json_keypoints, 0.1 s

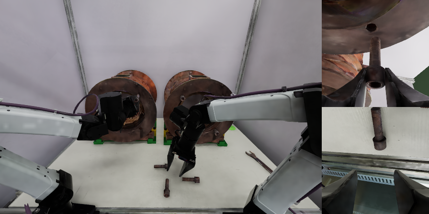R 132 -62 104, 6 31 -95, -15 -94 -32, 45. L 311 125 308, 100 9 1, -4 31 95, 22. Camera -238 -42 500, 93 8 -37, 9 -100 0
{"right": {"points": [124.4, -99.7, 218.1, 136.8, -32.0, 114.7, 127.3, -92.6, 94.1]}, "left": {"points": [191.6, 114.9, 306.5, 310.3, 131.9, 327.8, 311.9, 118.9, 288.4]}}

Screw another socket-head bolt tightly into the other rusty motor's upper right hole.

{"right": {"points": [121.2, -101.5, 215.2, 132.7, -37.3, 109.5, 123.3, -97.8, 91.1]}, "left": {"points": [198.1, 114.0, 304.6, 317.2, 130.1, 312.4, 317.6, 124.1, 293.3]}}
